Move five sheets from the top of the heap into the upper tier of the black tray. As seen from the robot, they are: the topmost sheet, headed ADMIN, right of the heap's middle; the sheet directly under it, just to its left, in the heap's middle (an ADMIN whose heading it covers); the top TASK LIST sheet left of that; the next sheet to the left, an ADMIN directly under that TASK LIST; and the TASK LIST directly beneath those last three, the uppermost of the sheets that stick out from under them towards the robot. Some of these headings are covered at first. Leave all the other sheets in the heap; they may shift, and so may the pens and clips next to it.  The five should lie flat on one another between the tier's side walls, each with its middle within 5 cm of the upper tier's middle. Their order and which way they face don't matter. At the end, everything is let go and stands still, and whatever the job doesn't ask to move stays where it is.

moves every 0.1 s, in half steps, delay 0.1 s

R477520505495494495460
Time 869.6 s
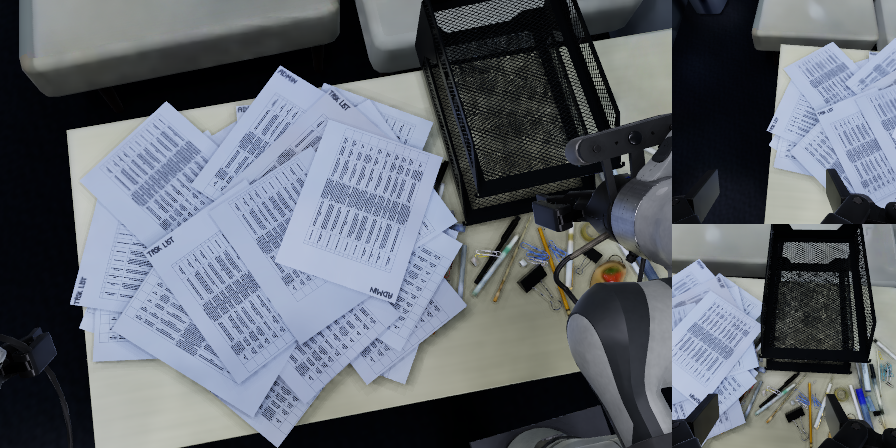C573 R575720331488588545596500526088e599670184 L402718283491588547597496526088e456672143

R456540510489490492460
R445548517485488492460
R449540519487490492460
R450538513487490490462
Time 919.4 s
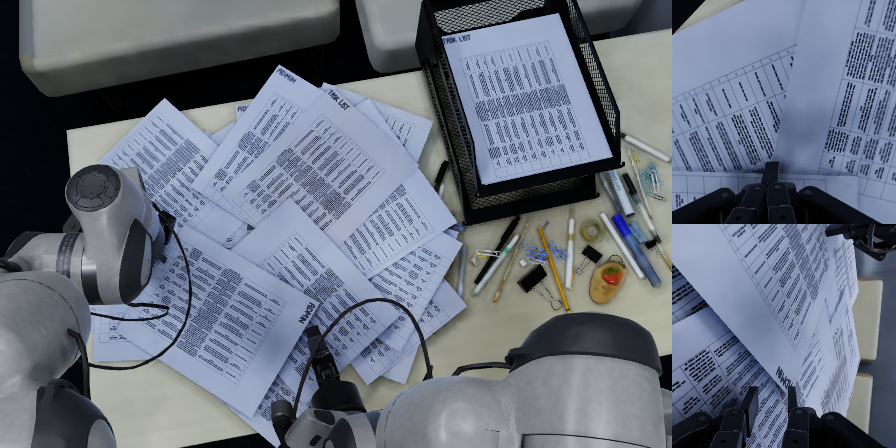C573 R491798296473553580483415550028e551652254 L424808330501600500551500586000e427660248

L500514502
L500500500
hold
L500498498
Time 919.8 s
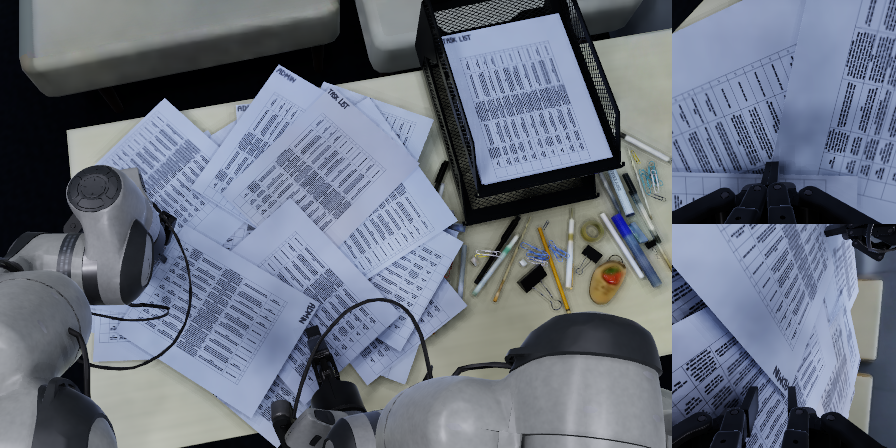C573 R491798296473553580483415550028e551652254 L424808330500600500551500586000e427660248

hold
hold
hold
hold
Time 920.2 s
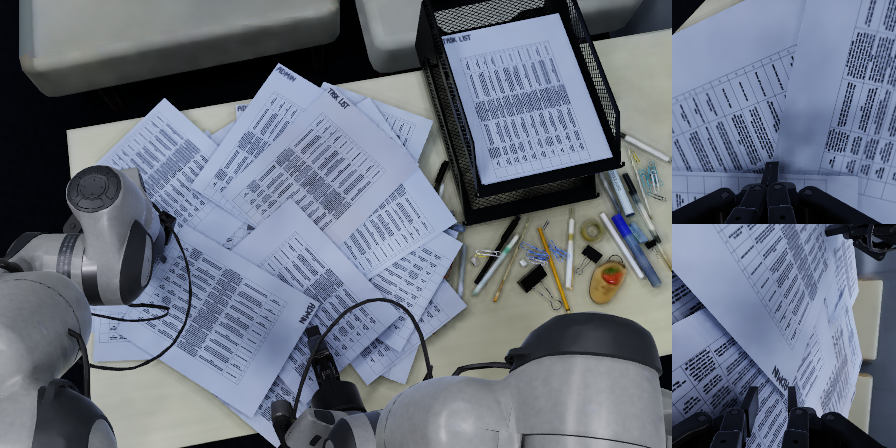C573 R491798296473553580483415550028e551652254 L424808330500600500551499586000e427660248

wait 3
R496510518500498500508
R489522537500498502508
R485522550500498502506
R483514548
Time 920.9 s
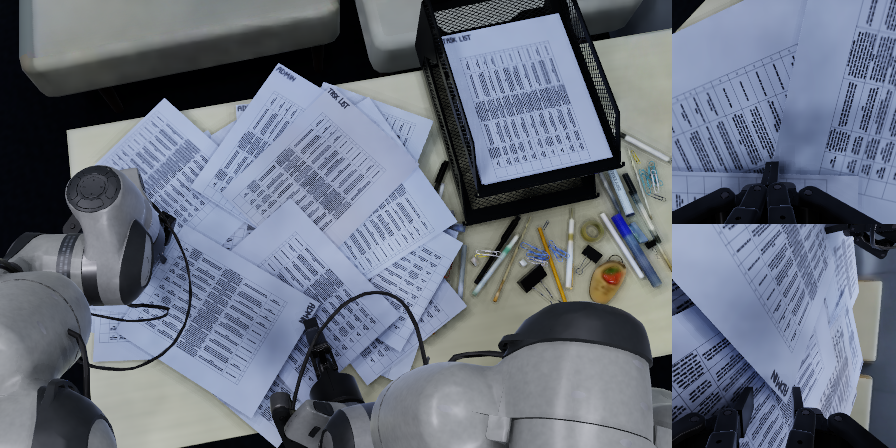C573 R490801301472553580483415550036e549653257 L424808330501600500551500586000e427660248

R486500526
R494500511
R499502504
hold
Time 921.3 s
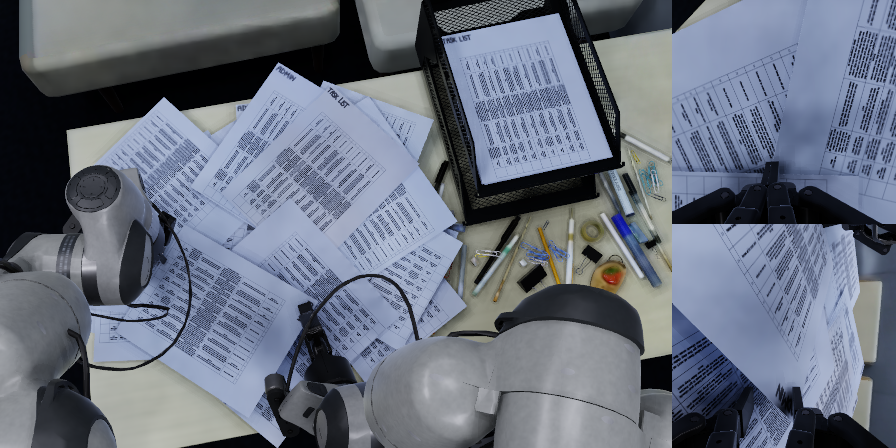C573 R488801306472553580483415550036e548655260 L424808330501600500551500586000e427659247

R500500498502500500464 L496486499
R503500494504500501464 L492470497
R503494492508500503467 L472452486
R503490492512500504477 L455446475
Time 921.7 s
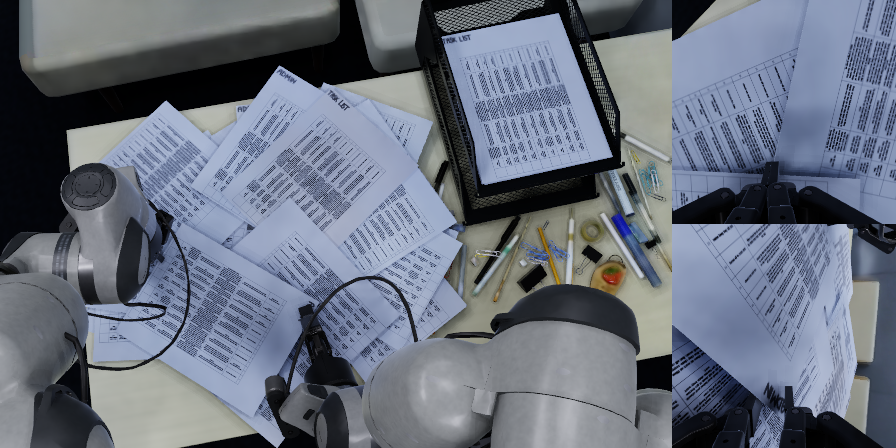C573 R488801305472551581483414548019e547656260 L423805329501600500551500586000e427658245

R503486494514500504486 L445450472
R503494494510500503495 L466468483
R503484496511500506500 L470468484
R504470499515500506500 L463462479
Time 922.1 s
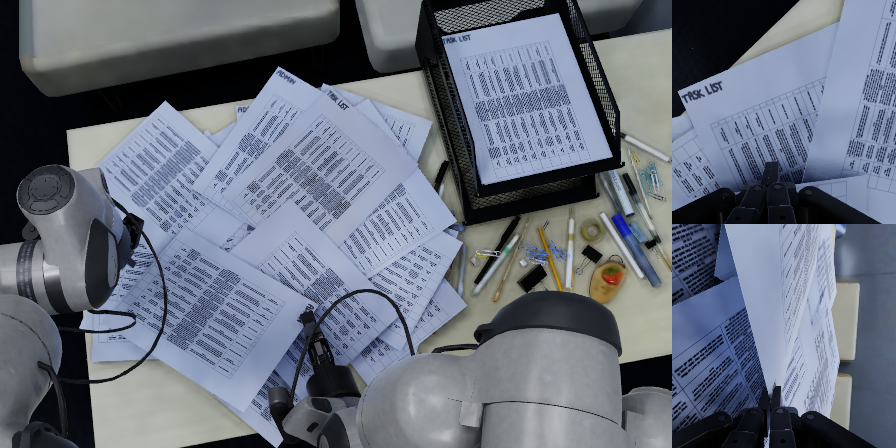C573 R488798304470543585486410540004e545656259 L414796325501600500551500586000e427653237

R503462494519500507497 L445448472
R503474492514500504497 L463462479
R502452498519500507498 L457456476
R502428500527500510499 L436442469
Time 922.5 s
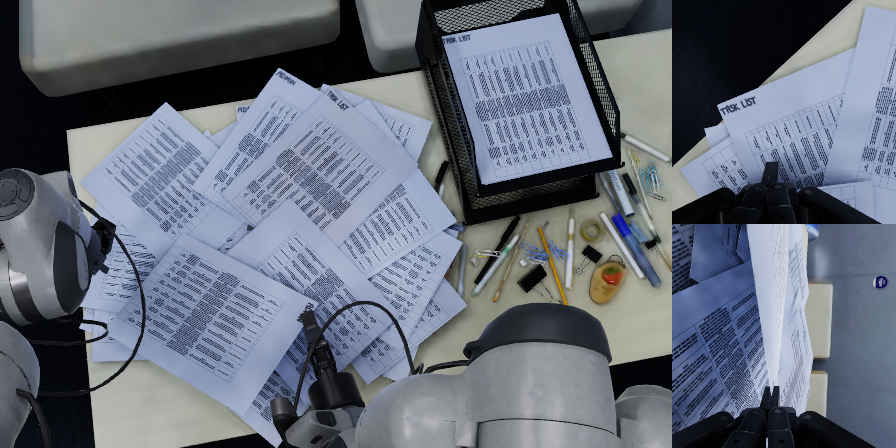C573 R488791304469530590490405529001e544656256 L405788321501600500551500586000e428650229

R503410496535500513499 L411416457
R503416494533500513499 L420416454
R502454500519500507499 L463460477
R502490500 L489492494
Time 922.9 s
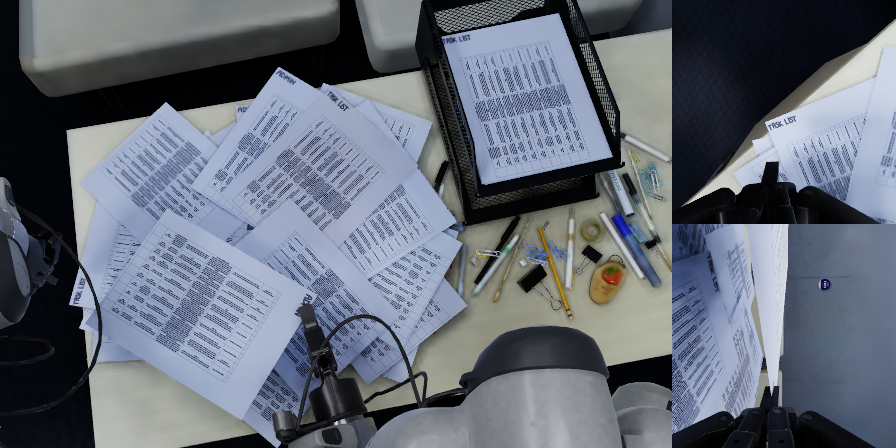C573 R488775303467507594498400507001e544655252 L390773313501600500551499586000e429647220

R502504502 L505508505
L501500504
L496494501
hold
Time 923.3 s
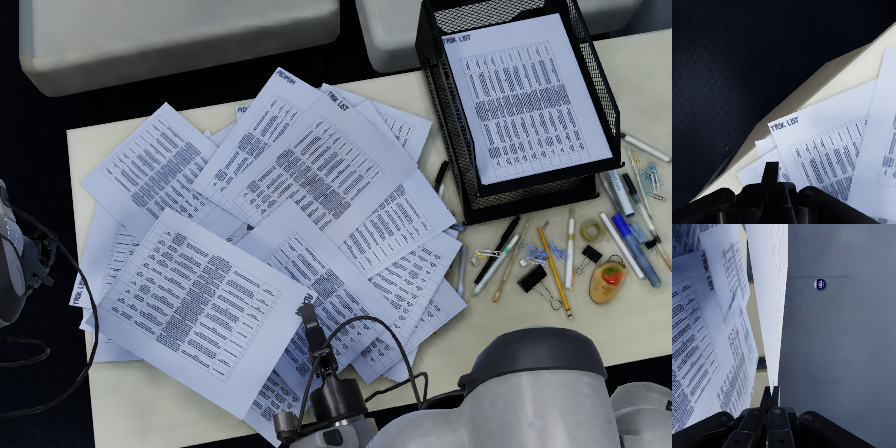C573 R488775303467506594498400506001e544655251 L389773313501600500551499586000e429647219

hold
hold
hold
hold
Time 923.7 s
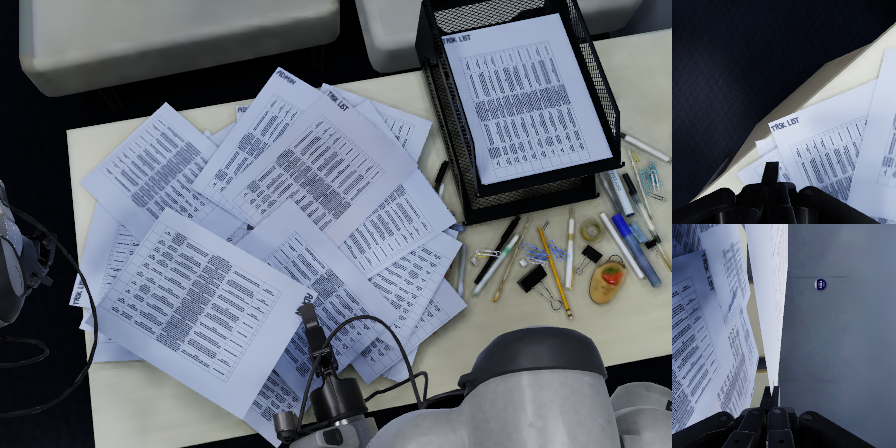C573 R488775304467506594498400506001e544655251 L389773313501600500551499586000e430646219

hold
R522492519500508500499
R543484540502518500499
R556478550502522500499
R529488524500512498499
